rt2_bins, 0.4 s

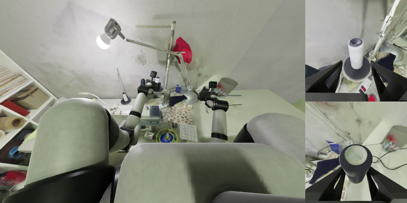R 588 -345 246, 90 -13 -41, -15 -99 0, 50. L 693 36 268, 84 -40 -38, -43 -90 -1, 77. Base. Camera 64 62 695, 70 0 -72, 0 -100 0

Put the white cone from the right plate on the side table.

0 128 128 128 128 128 128 234 156 119 115 128 128 131 48 128 128 128
